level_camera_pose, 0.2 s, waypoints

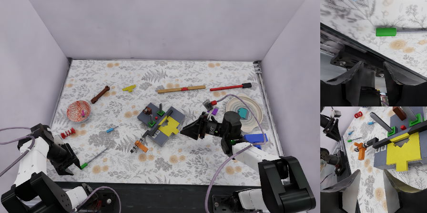R 102 772 287, -92 17 34, 36 71 61, 38. L -366 837 132, 9 99 -10, 74 0 67, 35. Camera 909, 0 89 46, 100 0 0
R525693322408517534536571561038 L409709283509599490574500567035

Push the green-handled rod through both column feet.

R525693322408518534536570562038 L408708285510599494575496566036
